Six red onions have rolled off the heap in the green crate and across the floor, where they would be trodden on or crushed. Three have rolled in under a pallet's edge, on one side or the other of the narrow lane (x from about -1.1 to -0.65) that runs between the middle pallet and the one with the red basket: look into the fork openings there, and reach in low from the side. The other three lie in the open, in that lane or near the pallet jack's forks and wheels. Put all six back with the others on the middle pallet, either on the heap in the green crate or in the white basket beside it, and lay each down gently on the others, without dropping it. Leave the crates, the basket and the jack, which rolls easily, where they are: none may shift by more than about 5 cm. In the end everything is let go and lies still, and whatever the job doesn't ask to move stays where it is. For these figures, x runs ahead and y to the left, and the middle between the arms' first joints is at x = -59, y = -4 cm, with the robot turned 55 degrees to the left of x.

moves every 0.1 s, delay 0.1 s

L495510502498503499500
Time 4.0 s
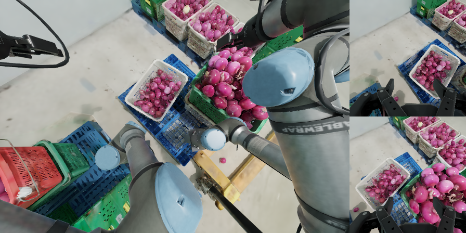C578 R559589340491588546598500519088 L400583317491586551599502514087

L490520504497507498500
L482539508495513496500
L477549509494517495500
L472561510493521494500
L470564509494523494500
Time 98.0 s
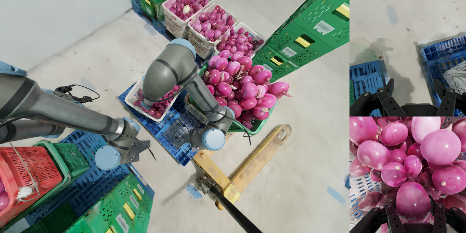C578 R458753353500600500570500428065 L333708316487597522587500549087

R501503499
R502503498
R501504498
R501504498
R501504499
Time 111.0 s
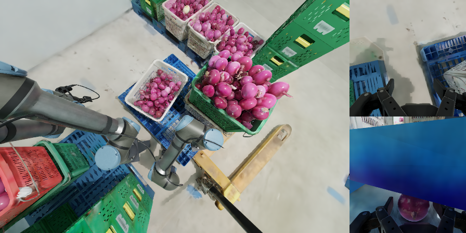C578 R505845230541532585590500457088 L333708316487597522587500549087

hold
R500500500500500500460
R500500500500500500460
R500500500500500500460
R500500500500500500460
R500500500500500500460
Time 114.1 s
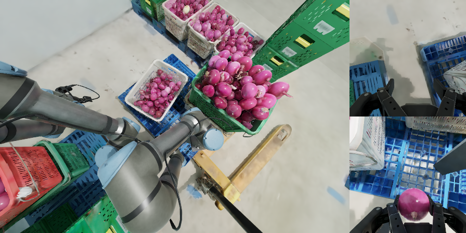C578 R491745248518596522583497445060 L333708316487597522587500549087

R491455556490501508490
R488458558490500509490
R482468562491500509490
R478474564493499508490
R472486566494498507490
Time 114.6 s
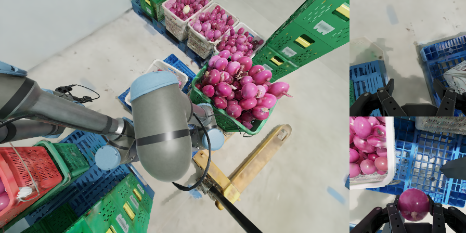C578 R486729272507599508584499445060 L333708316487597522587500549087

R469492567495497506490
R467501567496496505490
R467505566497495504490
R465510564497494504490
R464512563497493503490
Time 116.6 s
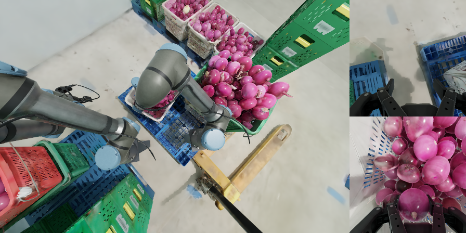C578 R440750345500600500596500472060 L333708316487597522587500549087

hold
R500500501
R501501501
R501502501
R501503501
R500503501
R500502501
R500502501
R500502501
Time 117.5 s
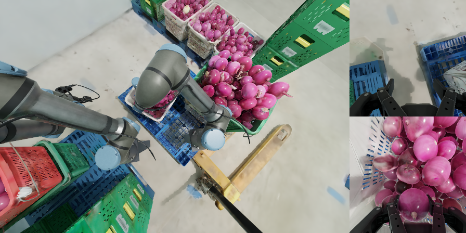C578 R441751345500600500596500472060 L333708316487597522587500549087

R500503501
R500502501
R500502501
R500502501
R500503501
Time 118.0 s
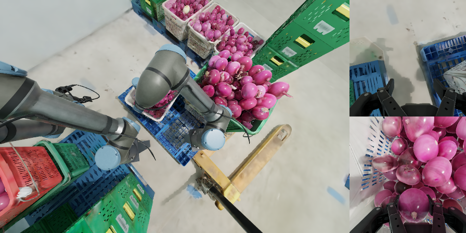C578 R441752345500600500596500472060 L333708316487597522587500549087

R500502501
R500502500
R500502500
R500503500
R500503500
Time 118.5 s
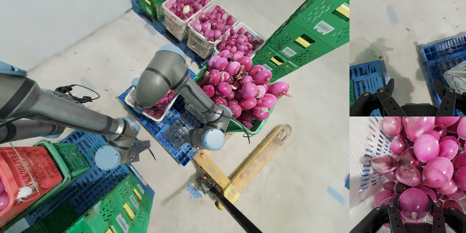C578 R441753345500600500596500472060 L333708316487597522587500549087

R500502500
R500502500
R500502500
R500503500
R499502500
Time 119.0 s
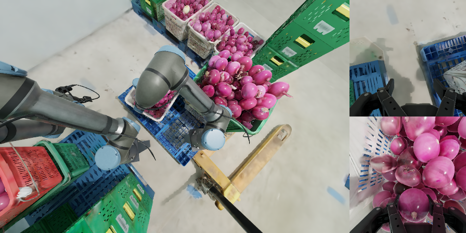C578 R441754345500600500596500472060 L333708316487597522587500549087

R499502501
R499502500
R500503500
R500503500
R500502500
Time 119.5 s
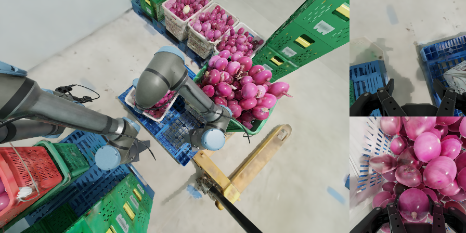C578 R441755345500600500596500472060 L333708316487597522587500549087

R500502500
hold
R500502500
hold
R499502500
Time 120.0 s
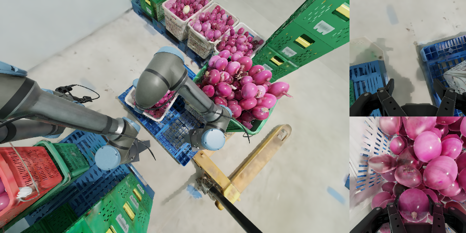C578 R441756345500600500596500472060 L333708316487597522587500549087

R499502500
R500502500
R500501500
R500501500
R500502500
R500502500
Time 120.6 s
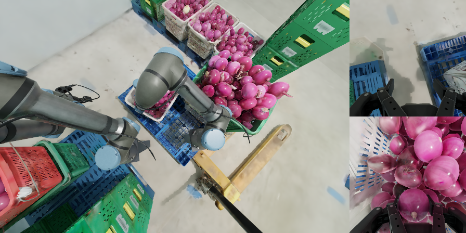C578 R441757345500600500596500472060 L333708316487597522587500549087

R499502500
R500502500
hold
R500502500
R500500500
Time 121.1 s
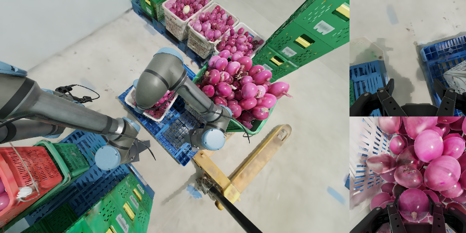C578 R441758345500600501596500472060 L333708316487597522587500549087

hold
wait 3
R500498500
R500498500
hold
hold
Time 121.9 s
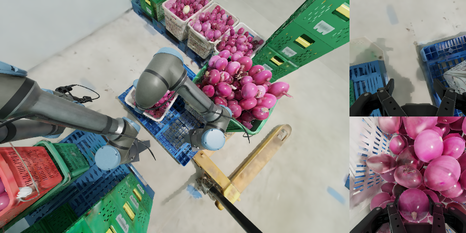C578 R441758345500600500596500472060 L333708316487597522587500549087

hold
R500499500500500500515
R500499500500500500515
R500488500500500500515
R500477500500500500511
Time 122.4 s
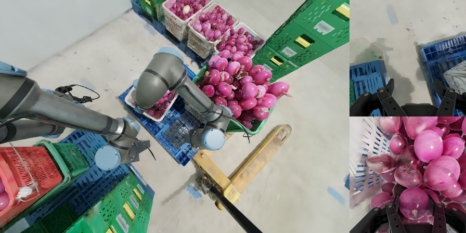C578 R441757345500600500596500472075 L333708316487597522587500549087

R500457500500500500513
R499447500500500500513
R499446500500500500512
R499453500
R500468500
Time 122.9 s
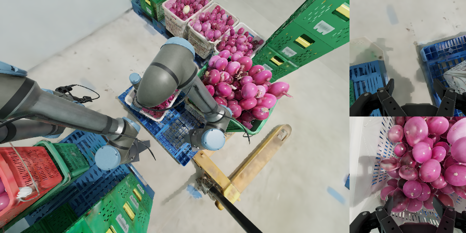C578 R441736345500600500596500472088 L333708316487597522587500549087

R501477500
R501490499
R500496499
R500500500
hold
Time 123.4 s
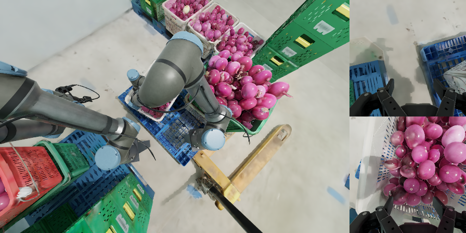C578 R441730345500600500596500472088 L333708316487597522587500549087

hold
hold
hold
hold
hold
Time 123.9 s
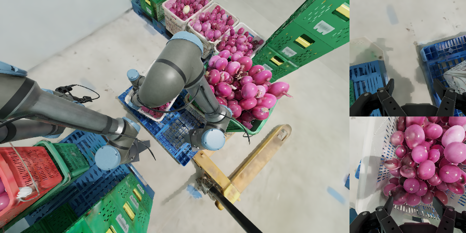C578 R441730345500600500596500472088 L333708316487597522587500549087

hold
hold
hold
hold
hold
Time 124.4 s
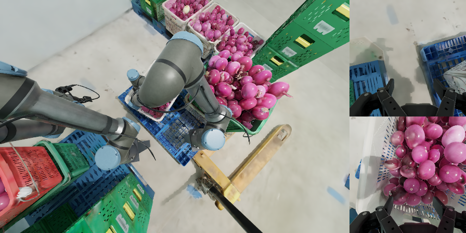C578 R441730345500600500596500472088 L333708316487597522587500549087

done
